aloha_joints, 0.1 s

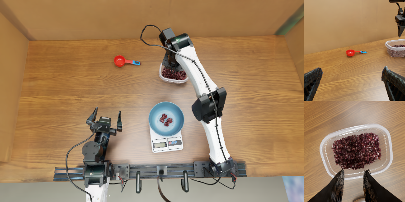R joints 23 142 145 -87 8 45, 479 -77 136, 20 -9 -98, -38 -93 1, 27. L joints 1 1 1 -3 9 9, 242 223 185, 99 -15 -7, -15 -98 -15, 91. Camera 29 36 903, 34 0 -94, -3 -100 -1
[0.009, 0.011, 0.011, -0.060, 0.150, 0.155, 1.00, 0.407, 2.473, 2.536, -1.515, 0.148, 0.786, 0.30]

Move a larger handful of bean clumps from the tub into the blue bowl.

[0.009, 0.011, 0.011, -0.060, 0.150, 0.155, 1.00, 0.385, 2.512, 2.607, -1.520, 0.182, 0.868, 0.28]
